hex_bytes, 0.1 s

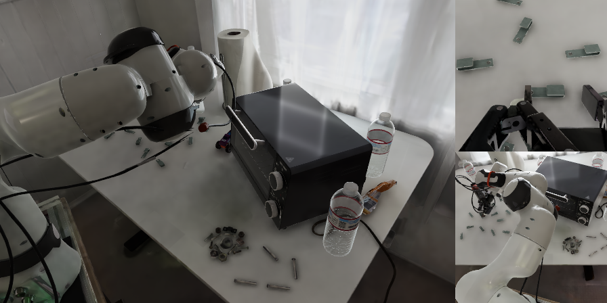R -318 631 1000, -73 68 8, 11 1 99, 60. Camera 647, -5 62 78, 100 9 0

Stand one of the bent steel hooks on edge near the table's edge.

8008008008008008004FF
